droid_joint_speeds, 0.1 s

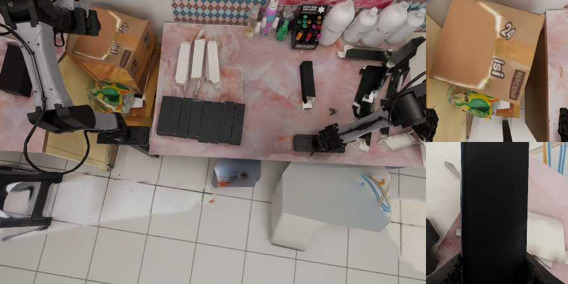R joints -71 104 79 -58 23 76, 57 -760 113, -33 -24 -91, -53 85 -3, 40. L joints 12 76 99 -84 5 11, 274 444 329, 50 2 -87, -1 -100 -2, 94. Camera -204 20 987, 19 1 -98, 5 -100 0

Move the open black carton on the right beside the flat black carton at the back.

[0.00, 0.00, -0.02, 0.02, 0.01, -0.02, 0.59, 0.00, 0.00, 0.00, 0.00, 0.00, 0.00, 0.00]
